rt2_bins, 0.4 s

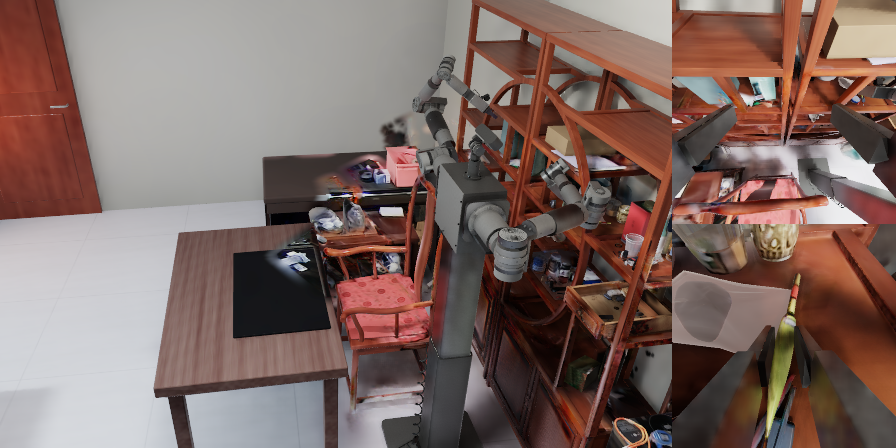R 561 39 227, 74 -7 -67, -11 -99 -1, 15. L 259 489 551, 78 -4 -62, -2 -100 3, 80. Camera -816 -1905 1428, 13 86 -50, 99 -15 0

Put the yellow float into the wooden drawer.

0 125 126 139 126 128 128 228 128 128 128 128 128 128 0
